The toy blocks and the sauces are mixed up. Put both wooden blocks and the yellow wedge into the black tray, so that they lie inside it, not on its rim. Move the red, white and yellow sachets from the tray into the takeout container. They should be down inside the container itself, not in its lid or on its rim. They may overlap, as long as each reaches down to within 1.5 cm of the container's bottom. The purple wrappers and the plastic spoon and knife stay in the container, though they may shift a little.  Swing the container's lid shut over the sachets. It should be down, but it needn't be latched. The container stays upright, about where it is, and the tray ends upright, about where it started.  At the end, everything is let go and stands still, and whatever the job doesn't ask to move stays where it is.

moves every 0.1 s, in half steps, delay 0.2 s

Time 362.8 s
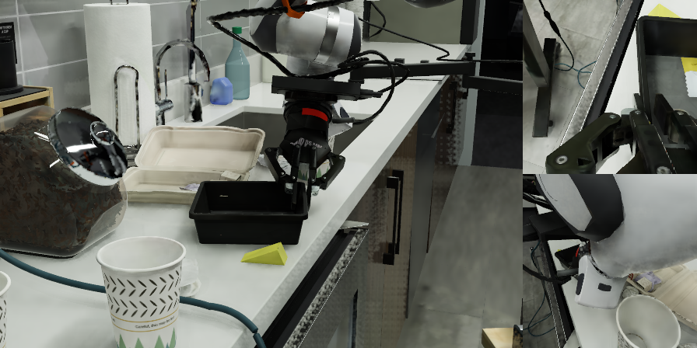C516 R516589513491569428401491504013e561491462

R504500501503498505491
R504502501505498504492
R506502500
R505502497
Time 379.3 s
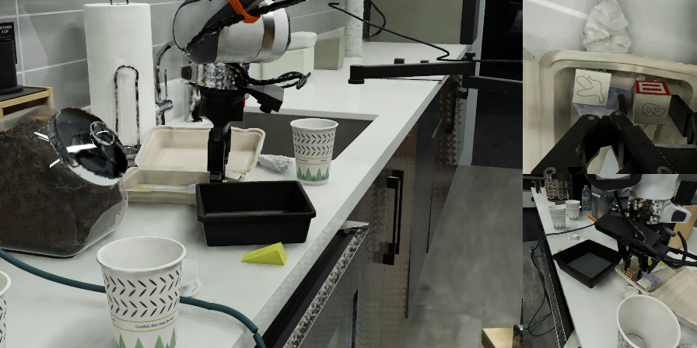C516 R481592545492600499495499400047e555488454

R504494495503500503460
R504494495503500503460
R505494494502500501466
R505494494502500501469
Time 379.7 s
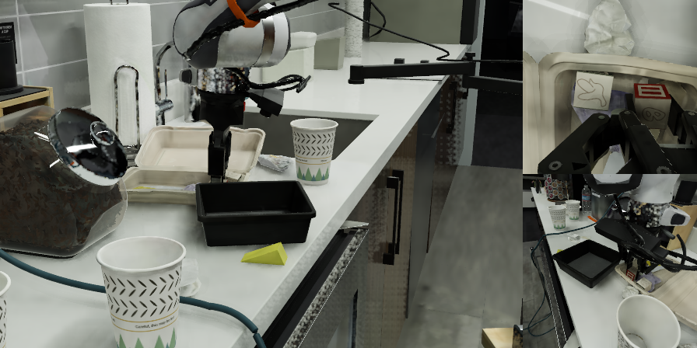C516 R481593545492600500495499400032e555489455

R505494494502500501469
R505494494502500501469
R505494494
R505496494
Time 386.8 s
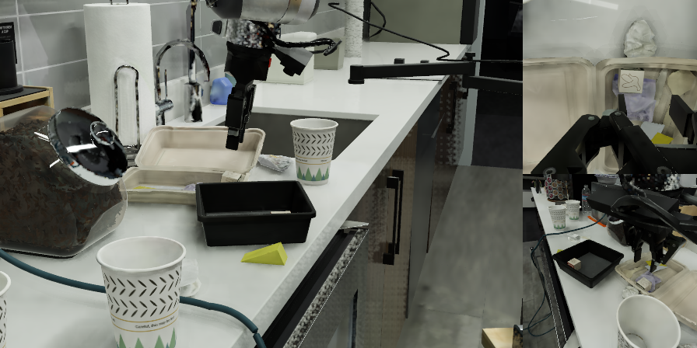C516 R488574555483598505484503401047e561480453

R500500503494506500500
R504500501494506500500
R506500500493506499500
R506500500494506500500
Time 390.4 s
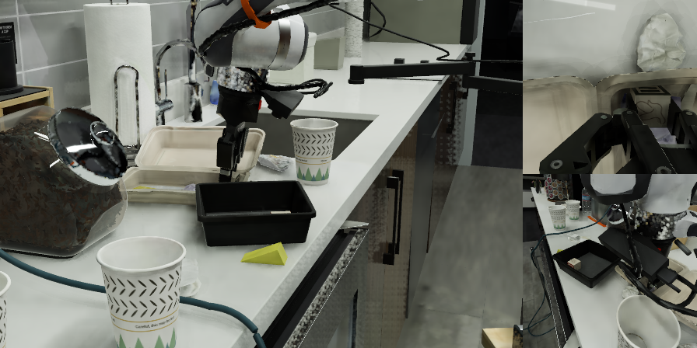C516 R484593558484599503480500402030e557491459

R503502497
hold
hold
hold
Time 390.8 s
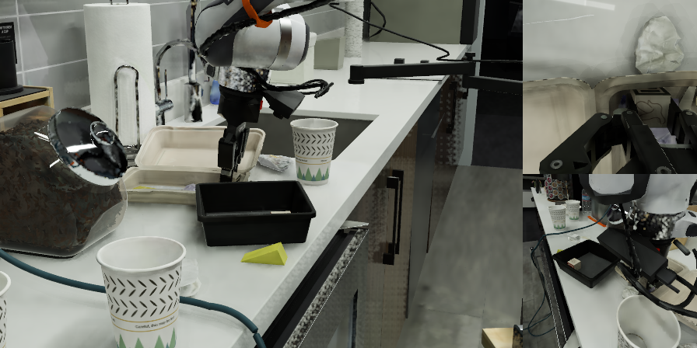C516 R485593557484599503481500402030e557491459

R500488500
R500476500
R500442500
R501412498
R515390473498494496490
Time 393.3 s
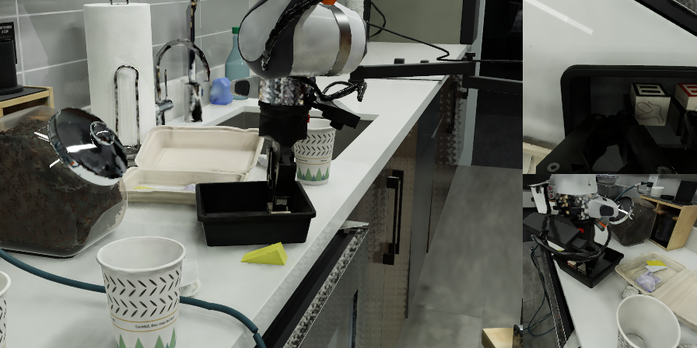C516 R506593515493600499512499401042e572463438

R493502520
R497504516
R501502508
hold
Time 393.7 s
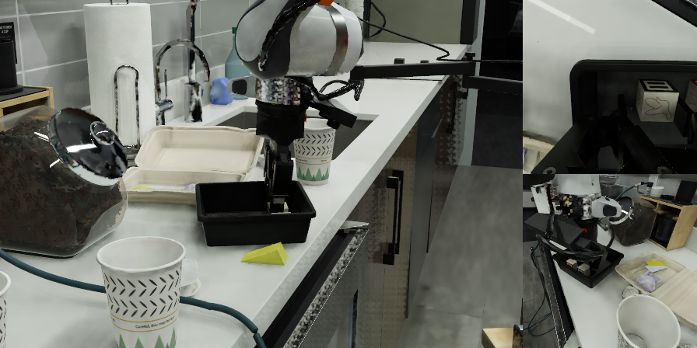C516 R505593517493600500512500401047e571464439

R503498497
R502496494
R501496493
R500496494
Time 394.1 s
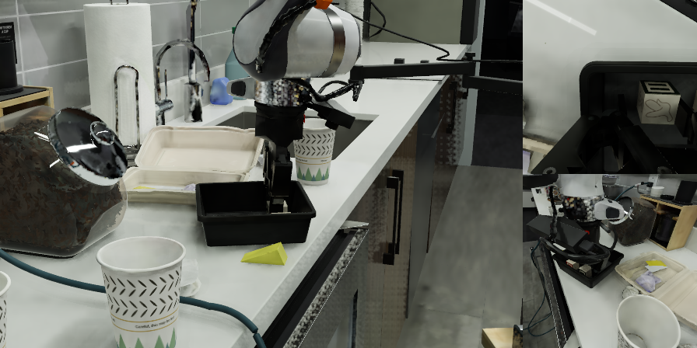C516 R505593519494600500512500401047e570465439

R500496494
R501496496
R501498496
R501498496
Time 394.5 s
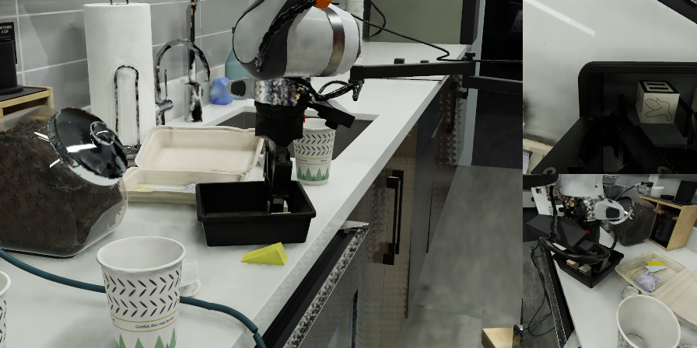C516 R505593519494600499511500401047e570465439

R501498496
R501486496
R501474496
R501442496
R501414498
R503396476504504498500
R506388454508508497500
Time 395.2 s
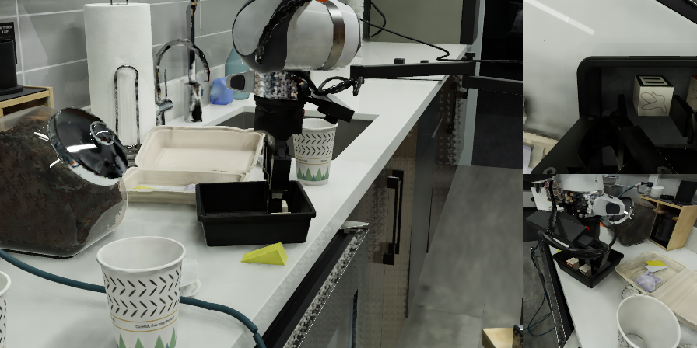C516 R504590518493600498510499401047e572463438

R508422406514516493500
R511462366519522490500
R515496337521526489500
R512512329524528491500
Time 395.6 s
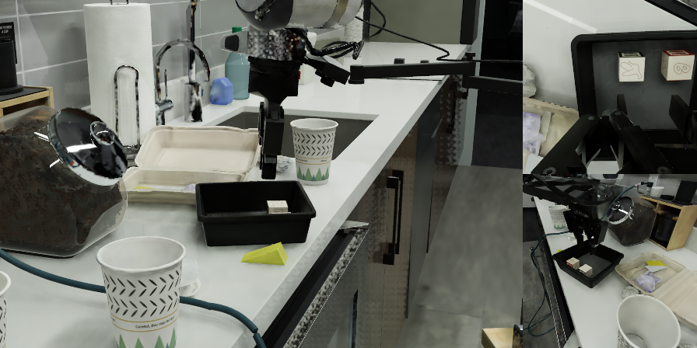C516 R503575512494600501504502400047e579458432

R511514348524524494500
R511510366521522497500
R511504406517516499500
R510500437514510502500
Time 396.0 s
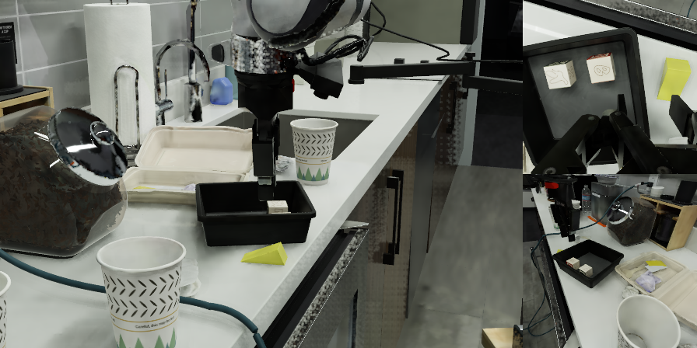C516 R503576487503599510490510401047e587453423

R507498471510504504500
R505498491507500504500
R504498501507498504500
R502500504507496504500
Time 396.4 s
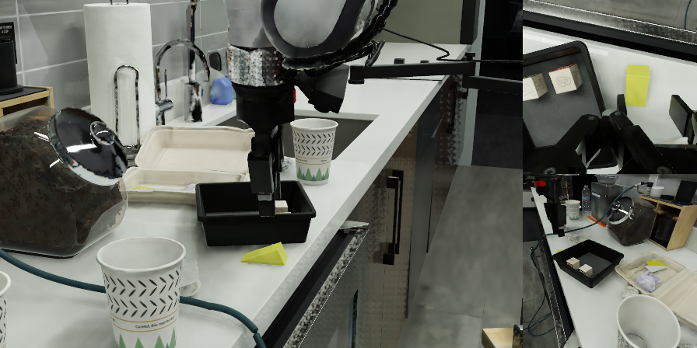C516 R503577476505599514483515402047e591451420

R502500504507496504500
R502500504507496504500
R500500503506498502500
R502498501
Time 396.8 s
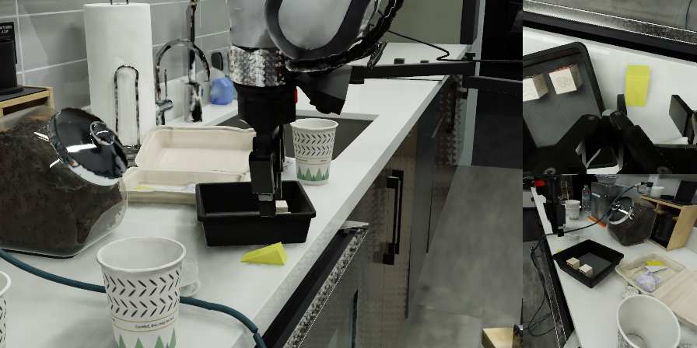C516 R504577476504599515483516403047e592451419

hold
hold
hold
hold
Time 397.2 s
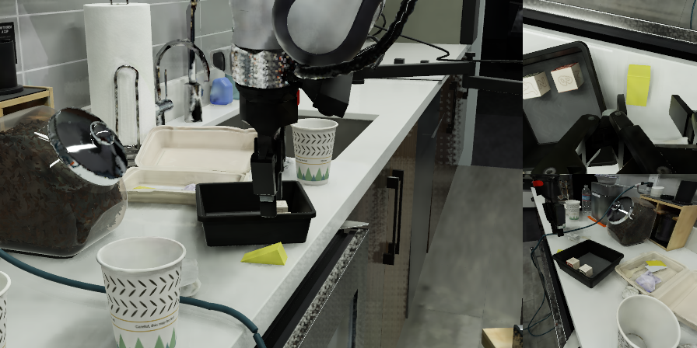C516 R504576476503598517484517403047e593451419

hold
hold
hold
R499514504
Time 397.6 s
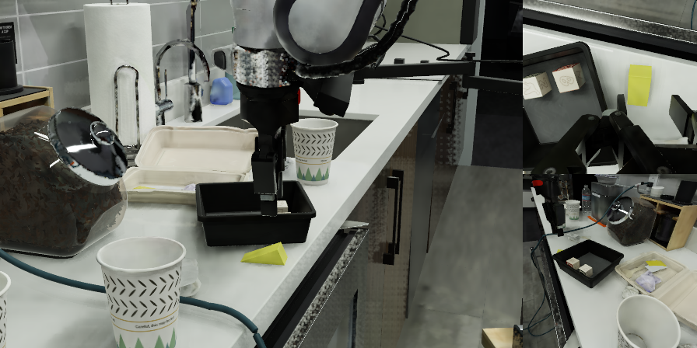C516 R504576477503598517484518403047e593451419

R499526507
R501556514501504498500
R501582520503506497500
R500596518503506497500
R498598514
R495582512
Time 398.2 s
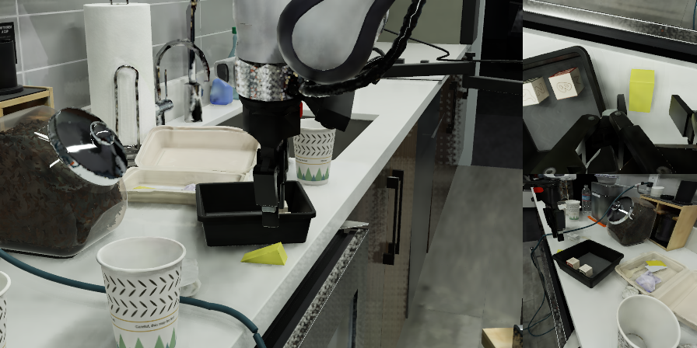C516 R505582477503598518482518403047e590452420

R494566510
R495542512
R495524512
R497508513501500498460
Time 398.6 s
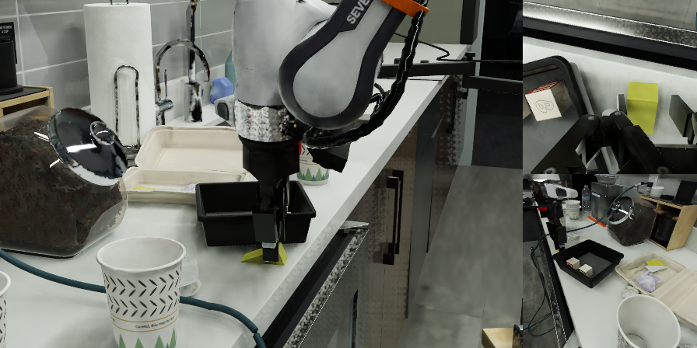C516 R505593478503598518481518403047e582454423

R497498513501500498460
R497498513501500498460
R497498513501500498466
R497498513501500498469
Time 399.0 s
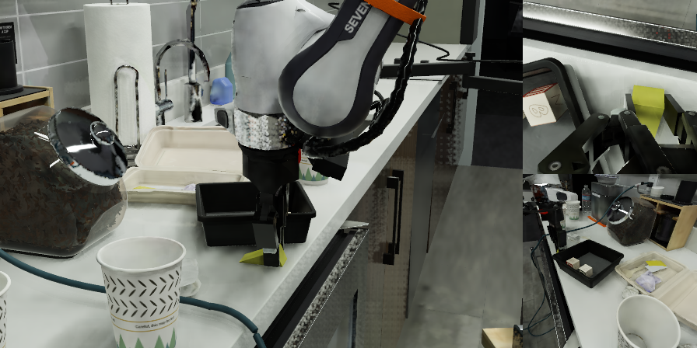C516 R505595477503598518481518403031e581455423

R497498513501500498469
R497498513501500498469
R497498513
R498500509
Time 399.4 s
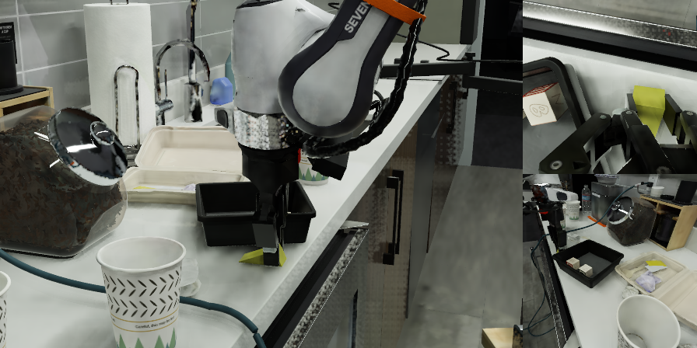C516 R505595478503598518481518403031e581455423

R499502504
R500504500
R500504500
hold
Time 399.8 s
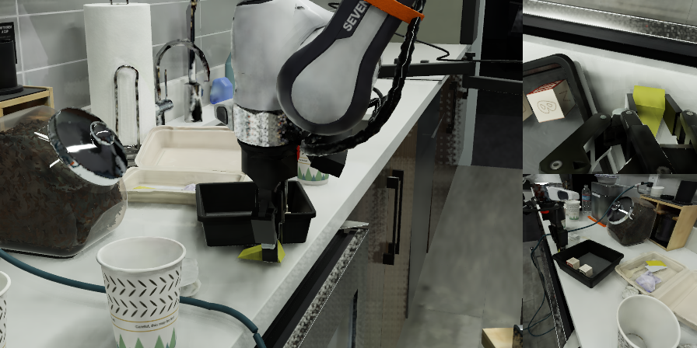C516 R504594479503598519481519404031e581455423

hold
hold
hold
R500486497
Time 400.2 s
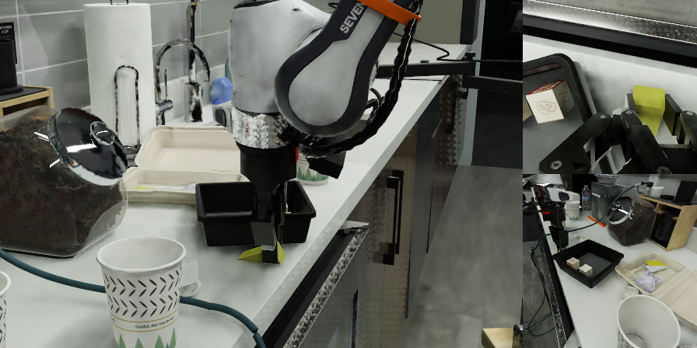C516 R504595479504598519481519404031e580455424

R501472498
R501434498
R503396497
R496370520497510503490
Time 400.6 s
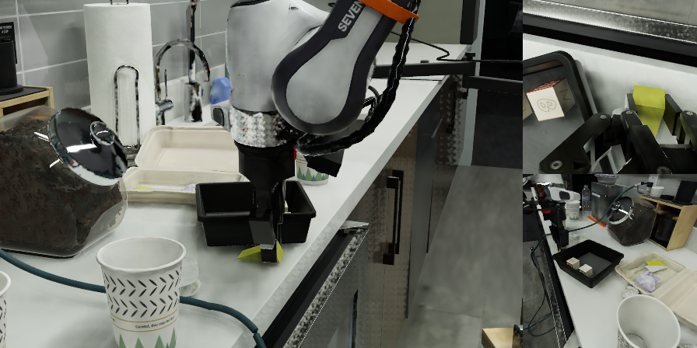C516 R504594480505598519481519404031e581455423

R488358540495522506490
R473396585489542509490
R458440620484558512490
R447492645481566510490
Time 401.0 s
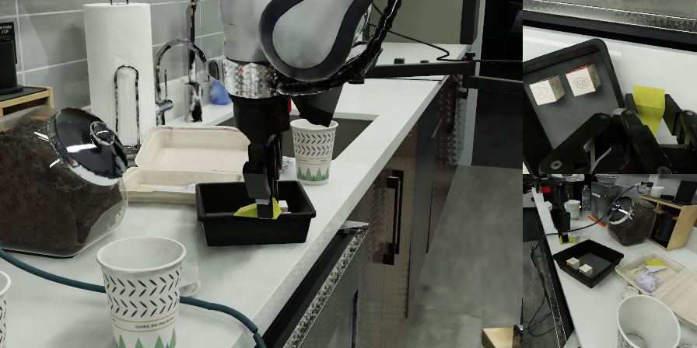C516 R502577484506598519476520405031e586453422

R438528659481568510490
R443580623485552505490
R450618584490538502490
R464628541492522501490
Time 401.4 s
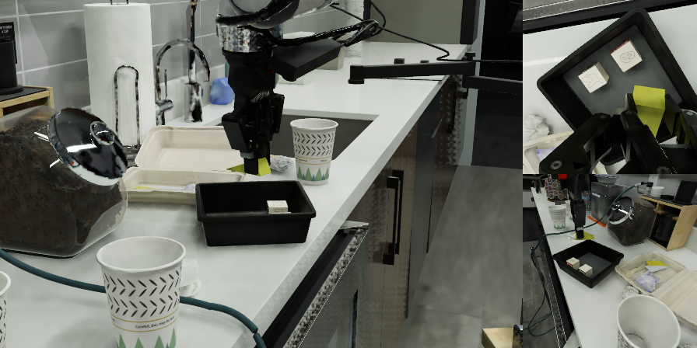C516 R498571504504599510448511415031e580457427

R470620516496514502490
R475590507498510506490
R479562506499508507490
R482534503498508509490
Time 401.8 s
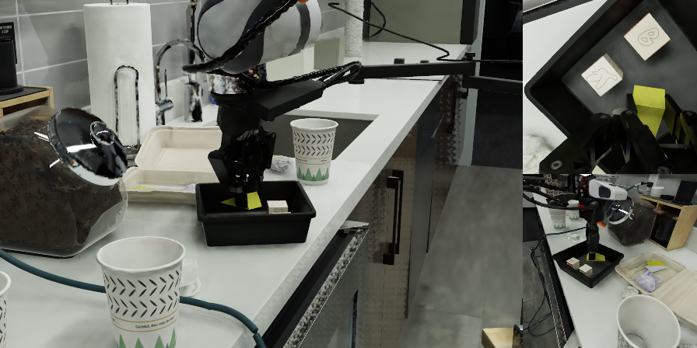C516 R495588511508599506441510420031e566465434

R483514501498508509490
R484506500498508509514
R484502500498508509511
R486490498498508509511
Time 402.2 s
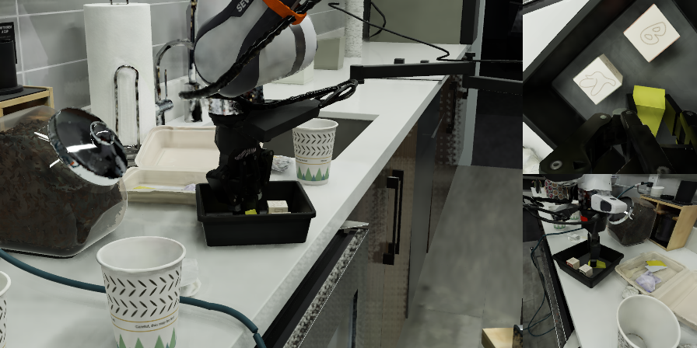C516 R495593512509599506440510420031e563468435

R487478497498508509510
R491436498498506509500
R495398493498506506500
R485366505501530508500
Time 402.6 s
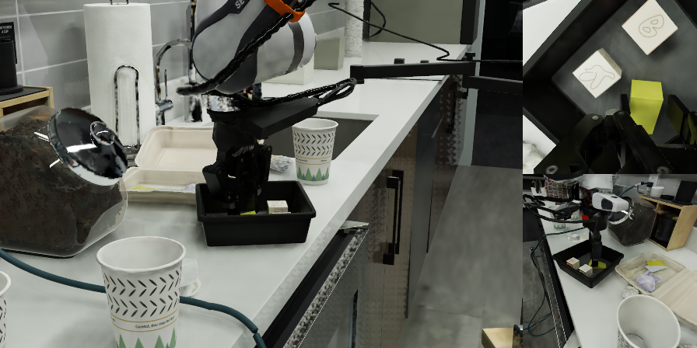C516 R493592513507600507439510421042e563468435

R476350519502556510500
R463368539508584512500
R451394553509604514500
R440420559511616512500
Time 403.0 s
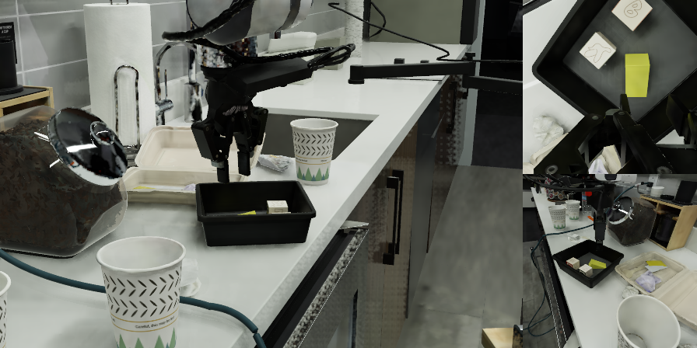C516 R489574515503600507427507432042e567464434

R432438563509620514500
R438458555509600511500
R446474546506578508500
R464490529502550504500
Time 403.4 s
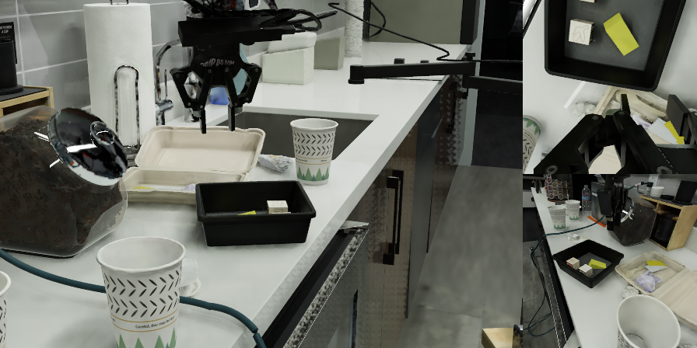C516 R482559523500599512402503480042e566465434

R478500516500528503500
R488504508499516502500
R494506500497510500500
R497506497497506500500
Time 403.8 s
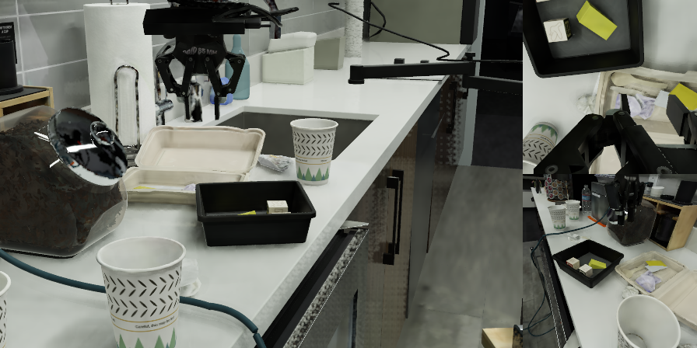C516 R477556528501599515400500504042e561469435

R495504496497506500500
R497504497
R497504497
hold
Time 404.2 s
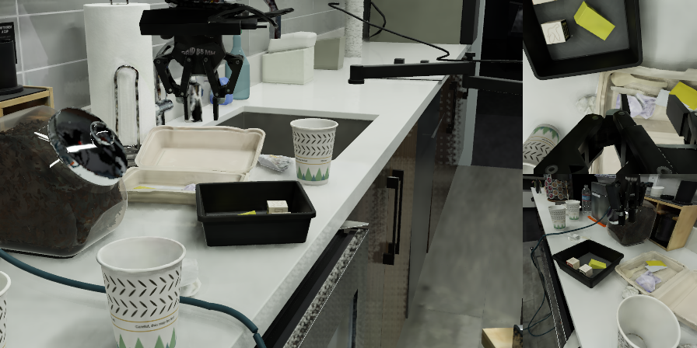C516 R477557528501599514400500507042e560470435

hold
hold
hold
hold
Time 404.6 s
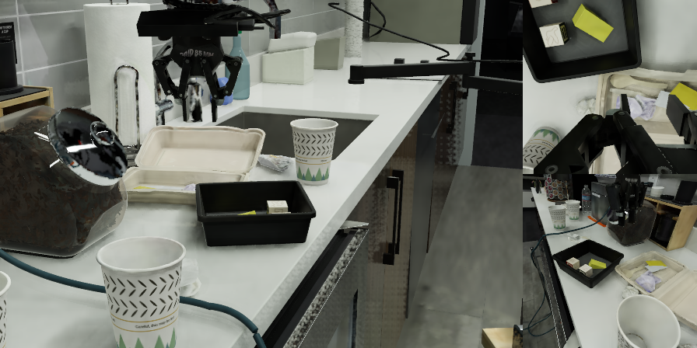C516 R476557528502599514400500508042e560470435

R505500504e502500501
R511506515496504502500e498504506
R522512533493508505500e492512515
R535520554490512505500e485524524
R545528576489514506500e479534533
R550530595486514509500e472546542
R554530608487514512500e469556550
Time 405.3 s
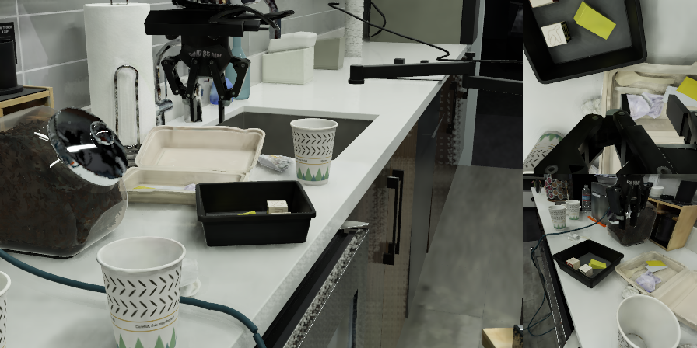C516 R480559532500599510401499515042e559472437

R553528621490514515500e468566555
R551522627494512516500e470572559
R545514630498508520500e471578560
R537506628503504521500e473582561
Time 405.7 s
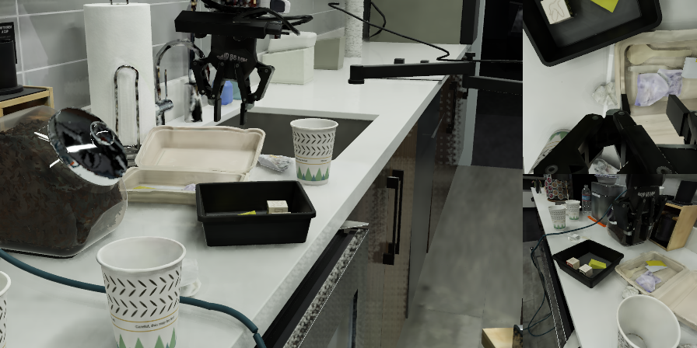C516 R488562546493600503404493526042e555478442

R528500626507498519500e476584561
R518494619510494519500e481586561
R507492610514488518500e485588559
R495494600517482515500e490586557
